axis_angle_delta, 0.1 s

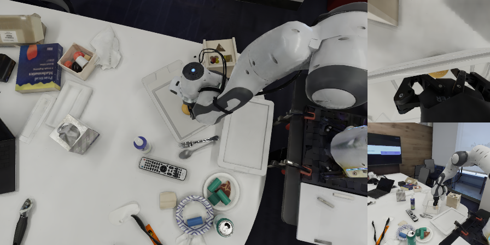R 612 -107 9, 1 0 -100, -50 87 0, 85. Camera 569 233 992, 5 -26 -96, -98 -20 0

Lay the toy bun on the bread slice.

position: -0.2 0.0 0.1; rotation: -0.21 0.98 0.00 0.4; gripper: 4.4
